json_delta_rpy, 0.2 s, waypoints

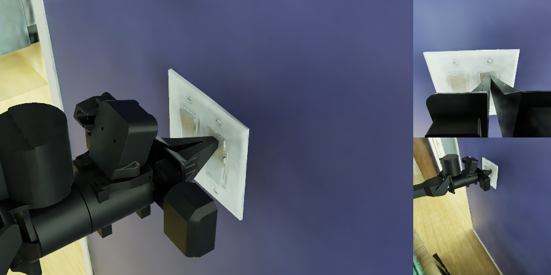R 590 -162 389, 98 -21 -4, -22 -98 -1, 0. Camera 255 -443 769, 59 49 -64, 65 -76 1

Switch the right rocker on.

{"arm": {"position": {"x": -7.0, "y": 0.6, "z": -5.0}, "rotation": {"roll": -0.2, "pitch": 0.4, "yaw": 0.0}}}
